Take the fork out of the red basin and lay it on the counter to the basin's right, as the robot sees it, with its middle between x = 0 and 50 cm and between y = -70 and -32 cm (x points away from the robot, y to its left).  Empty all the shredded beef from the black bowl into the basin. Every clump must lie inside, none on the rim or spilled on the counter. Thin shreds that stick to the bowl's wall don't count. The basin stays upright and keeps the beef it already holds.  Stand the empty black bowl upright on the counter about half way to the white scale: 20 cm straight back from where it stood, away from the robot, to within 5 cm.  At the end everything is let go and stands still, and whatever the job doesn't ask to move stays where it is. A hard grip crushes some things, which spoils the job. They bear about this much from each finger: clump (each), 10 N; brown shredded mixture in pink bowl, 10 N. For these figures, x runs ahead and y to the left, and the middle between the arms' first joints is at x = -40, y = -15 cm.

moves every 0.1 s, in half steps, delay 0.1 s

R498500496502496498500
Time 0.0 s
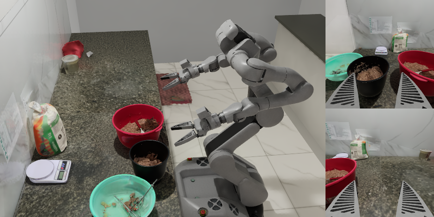C534 R501767712408538493492498600119e662715704 L514766578408537490490501599119e676710595

R495502489504494498500
R488500475509486495500
R485500466511480493500
R480498458515472491490
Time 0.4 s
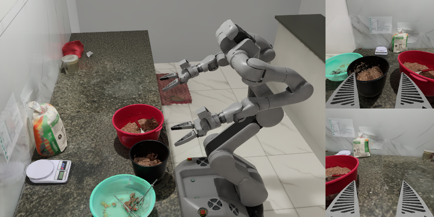C534 R500768709410541489485494599119e660718708 L514766578408537490490501599119e676710595

R477500451519468490490
R473498447519468490491
R473496447519468490500
R473494449519468490492e373596600
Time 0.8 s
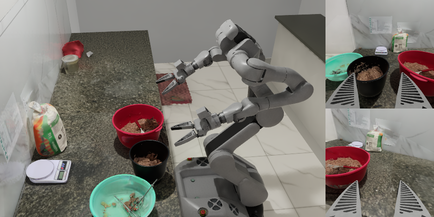C534 R496769700417551476464485592105e649733722 L514766578408537490490501599119e676710595

R471492449519466490494
R471492451521466492492
R469492453521468492495
R471494451519468490492
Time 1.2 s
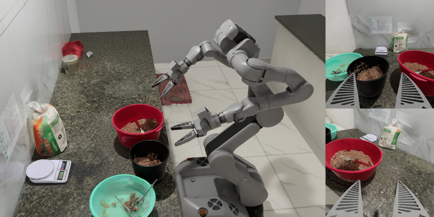C534 R492770690429562466443478579093e621747741 L514766578408537490490501599119e676710595

R468494459519466494494
R474494483517484496500e350428618
R473494485519486494495e336400608
R473498473523478488495e314384592
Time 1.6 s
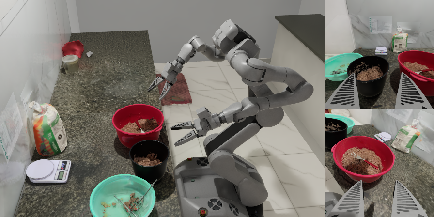C534 R489770681439568458428475565084e592744758 L514766578408537490490501599119e676710595

R463492464527468489491e291362580
R449484469531466491494e291350555
R432474481531468495492e312374515
R432470475526468497495e333396485
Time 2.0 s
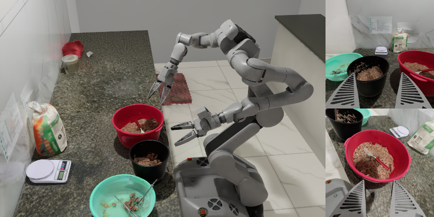C534 R489774671456579457414477546072e564728767 L514766578408537490490501599119e676710595

R437468466527466495492e340398468
R434466461527464495494e346396454
R432464455527460493492e353398441
R433462449527458493495e362394430
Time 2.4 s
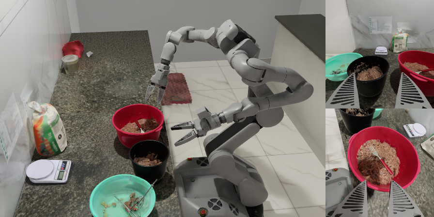C534 R485775665470587460406479526061e542715763 L514766578408537490490501599119e676710595

R437462445527458495492e373390423
R438460439524458496494e392390419
R442458438520462496492e412402417
R452464439517466496495
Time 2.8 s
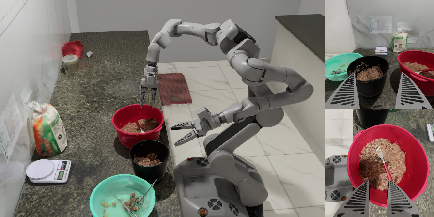C534 R478775657488595470401487497050e522699751 L514766578408537490490501599119e676710595

R472476459508480499500
R481484466508482499494
R485498470511480493494
R481494464511480495500
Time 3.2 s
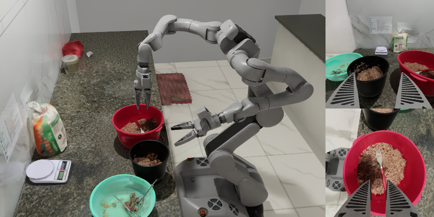C534 R473772649496597477402491480041e513690739 L514766578408537490490501599119e676710595

R486492475506488499500
R492496481504490498500
R493500485506490497500e489470469
R493498485506490497500e489466467
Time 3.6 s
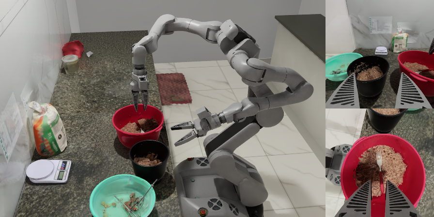C534 R471772645501598482404496472039e510686731 L514766578408537490490501599119e676710595

R490490481504490498500
R493494485502492498500
R495498489502494498500
R495500493504494498495e496478481
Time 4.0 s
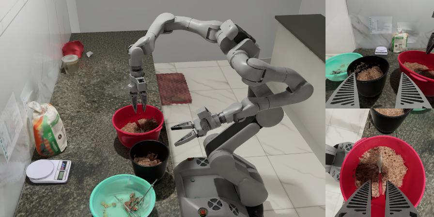C534 R470772643504599485406498467039e508682725 L514766578408537490490501599119e676710595

R495500491504494498495e496472478
R491492487502494500500
R495494491
hold
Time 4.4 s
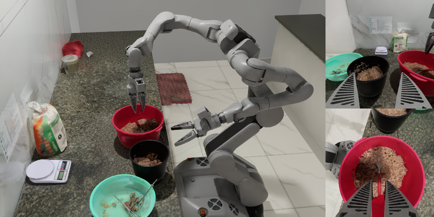C534 R469772641505599487407500463034e507679722 L514766578408537490490501599119e676710595

hold
hold
R500514500
R500528500
R500556498
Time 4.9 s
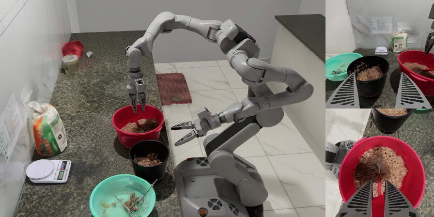C534 R469773641505599487407500463034e507680721 L514766578408537490490501599119e676710595

R500572498
R502570500
R502562500
R500554498e500520496
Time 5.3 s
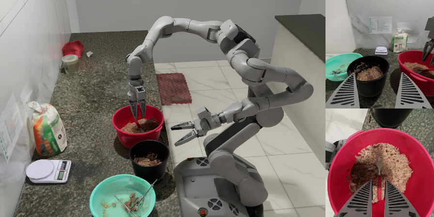C534 R469784641505599487407500463034e507685720 L514766578408537490490501599119e676710595

R500548498e500516496
R500534496
R502530498
R502526498
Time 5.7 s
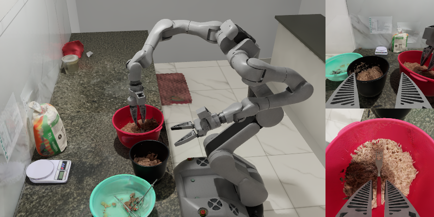C534 R469792641505599487407500463034e507689720 L514766578408537490490501599119e676710595

R500522498
R498518500
R498516500
R498514500
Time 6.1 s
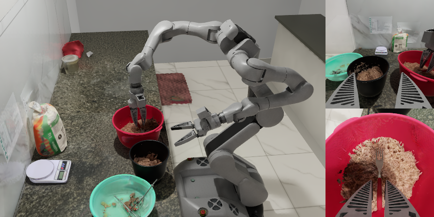C534 R469796641506599487407501463034e508691719 L514766578408537490490501599119e676710595

R498514500
R498514500
R498512500
R498508500
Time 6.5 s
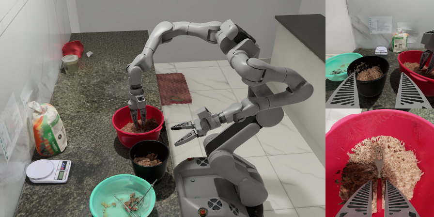C534 R469798641506599487407501463034e508692719 L514766578408537490490501599119e676710595

R498506500
R498504500
R498504500
hold
hold
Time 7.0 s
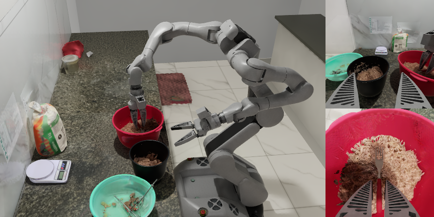C534 R469798641505599487407500463034e508692719 L514766578408537490490501599119e676710595

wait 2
R500500500500500500466
R500500500500500500466
R500500500500500500487
R500500500500500500491
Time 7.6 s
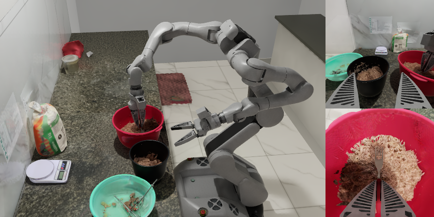C534 R469799641505599487407500463010e508692719 L514766578408537490490501599119e676710595

R500500500500500500491
R500500500500500500491
R500490500 L496500498
R500482500 L493500493500502498500
R500456500 L489502491502504498500
R502436502 L486498495
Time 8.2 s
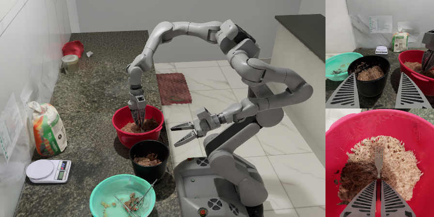C534 R469797641505599487407500462010e508691719 L513767577408538491490501600119e675712594

R500422502 L483500492502504498493
R500418504 L481502490502506496493e485530472
R500426504 L479498490502506498500e485528470
R498432520 L477498490502508498500
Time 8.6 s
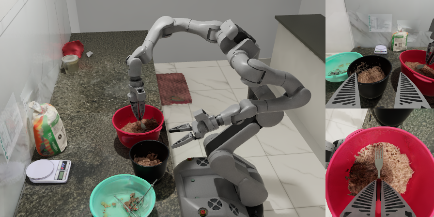C534 R469783641505599487407500462010e507684721 L510767574408540494493499600112e673717591

R499432534 L473500485502508496500
R499448528 L479502490502506496500
R500464540 L475500489502506498490
R502472560 L472502483502508496490
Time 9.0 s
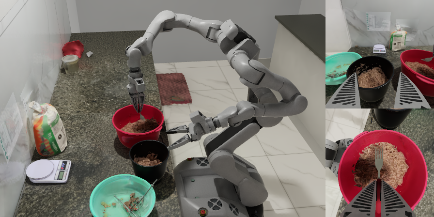C534 R468773647505599488407500463010e508677726 L506767571409542499497498600109e668724586

R498476556e517466548 L473502485502508496495
R496484558e519470548 L473500487502508498494
R494486562 L474502483502508496494
R493490574 L472504481502508496500e459526448
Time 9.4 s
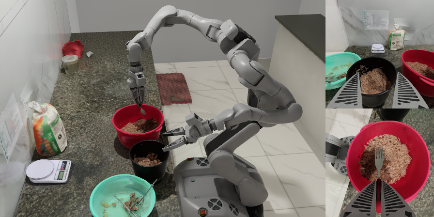C534 R468771658506599488407501463010e512673734 L502768568410544504502496600097e662730580

R497492548 L479500490502506498500e474512461
R499494546 L481502488502506496494
R500496562 L478504482503506494494
R498494576e533484552 L472502479502508496500
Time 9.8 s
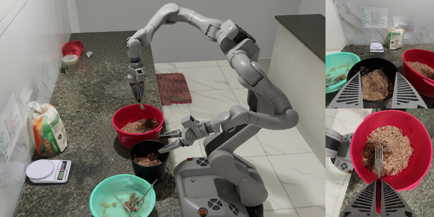C534 R467771670505599488407500463010e516672743 L497768565412546508507494600091e656734572

R499492548e523480532 L479500488
R494488540 L481502488502504498493
R496492556 L477504486502506496493
R497496574 L472502479503508494500
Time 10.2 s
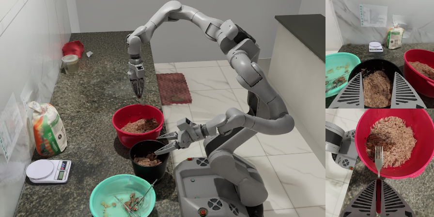C534 R466771682505599488407500463010e520671750 L493769562413548513510493599084e650737565

R499494546 L481500486502506496500
R499496546 L480500484502506498494
R500500562e529490529 L476502481502508496494
R499502570e533488531 L472502477503508494500
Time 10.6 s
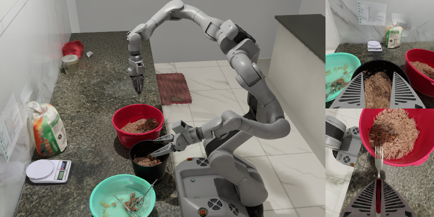C534 R466772693506599488407501462010e525671756 L489769558415550518515491598078e642737558

R488508557 L468500477503508494493
R488526555 L465500472503510494493
R496526540 L472500479502508496500e466478456
R501542526 L476500481502506496495
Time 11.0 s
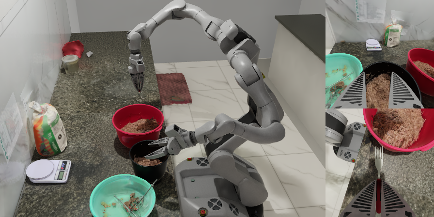C534 R465775705505599488407500462010e530672761 L483770553418553523520488597069e634735549

R498560520 L472500479502508496495
R502560518e500514500 L474498481502508498500
R503562510e496514498 L476496483502506498495
R500564500 L477498486502506498495
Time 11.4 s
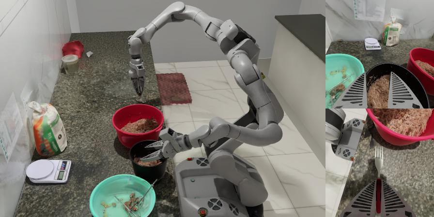C534 R465786710505599488407500463010e530676762 L479771550421554528524485596063e627731542

R504574500 L477496486502506498500
R506550501 L485496490
R506550503 L485496490500504500500
R502558502 L485498490500504498500
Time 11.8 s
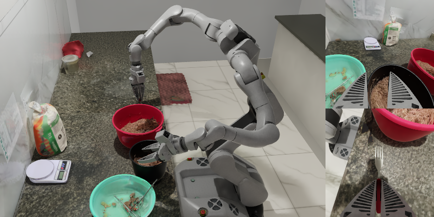C534 R465798710505599487407500463010e528680761 L476771548423555531527484595059e622729539

R504562502 L483498486500504498500
R504544500 L487498491
R502536500 L489496491500502500494
R498530498 L493498493500502500494
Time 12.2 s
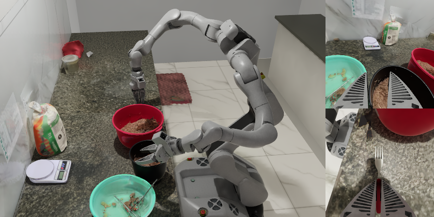C534 R465808711505599487407500463010e527685759 L473771546424556534529483594058e619726536

R500528498 L492498495
R500522498 L494498495
R498516498 L496498498
R498512498 L496500498500502500500
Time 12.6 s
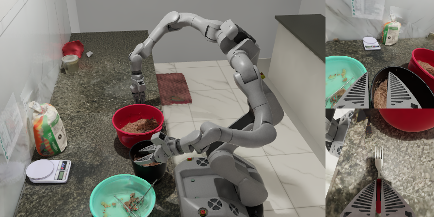C534 R465813711505599488407500463010e526687758 L472771545425556534529482594053e618725535

R498510498e504514502 L494500497e493488491
R498508498e504514502 L495498493
R506512503 L494500495500502500500
R504512504 L494502495
